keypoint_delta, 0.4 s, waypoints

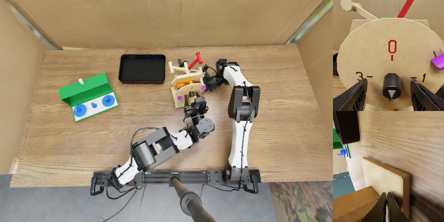R 143 870 439, -83 55 -6, 55 84 5, 0. L 108 732 326, -23 0 97, 97 0 23, 53. Camera 893, -1 94 33, 100 1 0

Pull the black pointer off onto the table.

R503520495511515493513513493 L500500503512500501502500503
